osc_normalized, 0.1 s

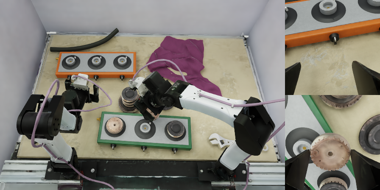R 232 -11 106, 26 42 -87, 83 -56 -2, 72. L 369 278 67, 97 -14 -22, -15 -99 -7, 88. Camera -175 32 962, 49 -1 -87, 1 -100 1

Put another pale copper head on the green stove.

[-0.042, 0.044, 0.008, 0.014, -0.008, 0.027, -0.28, 0.000, 0.000, 0.000, 0.000, 0.000, 0.000, -1.00]
